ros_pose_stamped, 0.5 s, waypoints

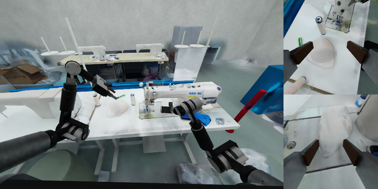R 665 -193 39, 71 -5 -70, -7 -100 0, 50. L 668 210 185, 22 -54 -81, -92 -38 1, 73. Base. Head 0 37. Camera 126 -4 604, 79 3 -61, 2 -100 -2
right_pose: {position: {x: 0.6654, y: -0.1928, z: 0.0393}, orientation: {x: 0.922, y: -0.034, z: 0.386, w: 0.015}}
right_gripper: {position: 0.0503}
left_pose: {position: {x: 0.6677, y: 0.2099, z: 0.1855}, orientation: {x: 0.791, y: -0.529, z: 0.254, w: 0.174}}
left_gripper: {position: 0.0730}
base: {forward: 0.0000, left: 0.0000, turn_left: 0.000}
head: {pan: 0.000, tilt: 0.649}

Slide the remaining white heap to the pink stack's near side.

right_pose: {position: {x: 0.6721, y: -0.1941, z: 0.0375}, orientation: {x: 0.921, y: -0.032, z: 0.387, w: 0.014}}
right_gripper: {position: 0.0482}
left_pose: {position: {x: 0.6676, y: 0.2106, z: 0.1850}, orientation: {x: 0.792, y: -0.528, z: 0.255, w: 0.173}}
left_gripper: {position: 0.0737}
base: {forward: 0.0000, left: 0.0000, turn_left: -0.001}
head: {pan: 0.000, tilt: 0.648}
